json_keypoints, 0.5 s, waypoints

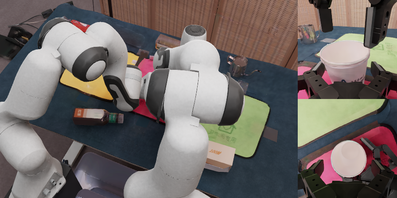R 530 -133 111, -1 0 -100, -89 45 0, 85. L 525 -133 49, 33 -91 -23, -94 -34 -3, 85. Camera -244 -294 1226, 50 21 -84, 39 -92 0
{"right": {"points": [530.7, -132.9, 231.4, 576.8, -156.9, 111.2, 483.2, -109.4, 111.6]}, "left": {"points": [485.1, -23.4, 76.3, 475.7, -150.8, 47.2, 574.5, -115.5, 50.0]}}

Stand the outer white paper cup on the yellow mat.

{"right": {"points": [537.4, -129.6, 222.3, 584.0, -153.6, 102.3, 490.7, -105.6, 102.3]}, "left": {"points": [488.1, -33.3, 73.9, 478.3, -160.3, 43.3, 576.9, -124.6, 43.6]}}
